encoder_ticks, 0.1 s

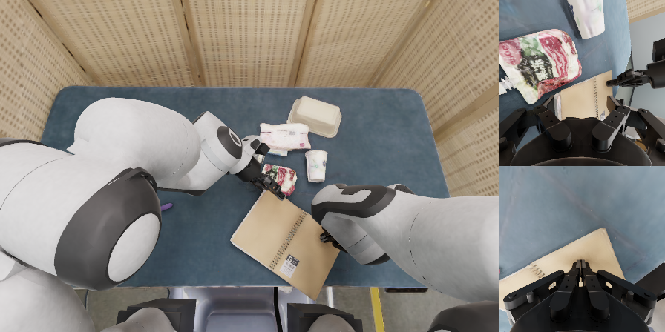R joints 22 3 -22 -167 44 157 -29, 280 -248 25, -11 25 -96, -85 -52 -4, 1. L joints -10 29 -13 -125 -59 127 18, 401 -86 53, -38 -67 -64, -42 -49 76, 85. Camera 157 -7 857, 38 0 -92, 4 -100 2
2294,2079,1793,143,2544,3838,1713,1,1929,2379,1898,625,1378,3491,2249,85

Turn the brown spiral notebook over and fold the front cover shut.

2302,2136,1808,168,2576,3846,1687,0,1928,2324,1901,593,1390,3467,2205,81
